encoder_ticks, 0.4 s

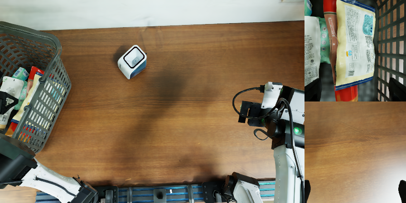R joints -20 56 54 -54 -3 -9, 245 -325 214, 54 -13 -83, -17 -99 4, 97. L joints 48 115 116 -87 26 64, 314 495 226, 36 -25 -90, -30 -94 14, 74. Camera 15 30 919, 36 -2 -93, -5 -100 0
1821,2690,2659,1429,2010,1942,97,2595,3353,3363,1055,2347,2778,74

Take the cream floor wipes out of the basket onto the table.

1821,2690,2659,1429,2010,1942,97,2567,3429,3421,1045,2326,2769,75
